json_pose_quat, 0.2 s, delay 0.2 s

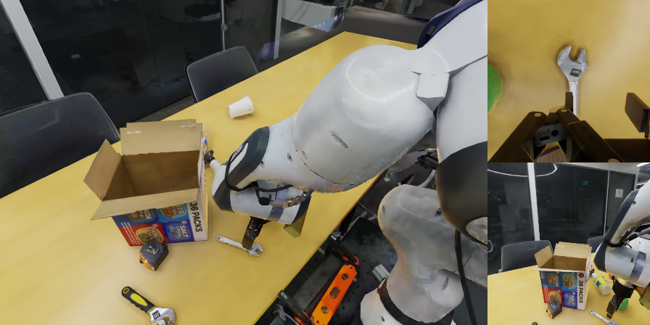R 368 101 88, 13 17 -98, -41 90 11, 58. Camera 57 422 780, 54 -51 -67, -69 -73 0
{"arm": {"position": [0.368, 0.101, 0.088], "rotation": [0.081, -0.207, 0.972, 0.072], "gripper": 0.058}}

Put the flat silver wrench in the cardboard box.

{"arm": {"position": [0.400, 0.098, 0.107], "rotation": [0.127, -0.227, 0.965, 0.026]}}
